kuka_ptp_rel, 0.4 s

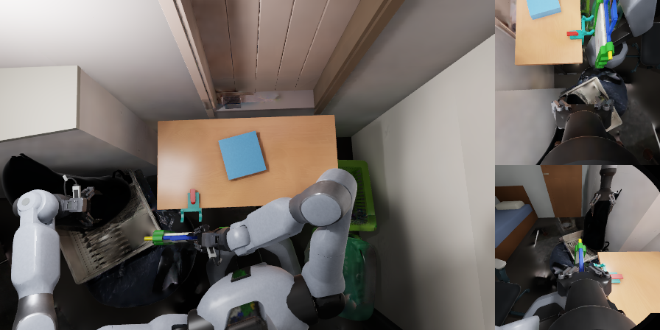R joints -110 -79 80 135 124 5 15, 259 163 141, 18 68 -71, 97 -26 0, 14. L joints 100 37 -46 -79 -38 -18 70, 465 432 142, -5 -16 -99, -96 28 0, 90. Camera 284 -81 1363, 13 -4 -99, -31 -95 0

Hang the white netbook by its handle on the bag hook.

R: PTP_REL {A1 -8.17, A2 2.32, A3 -2.26, A4 -3.67, A5 -8.23, A6 -1.91, A7 1.10}
R: GRIP(0.0)
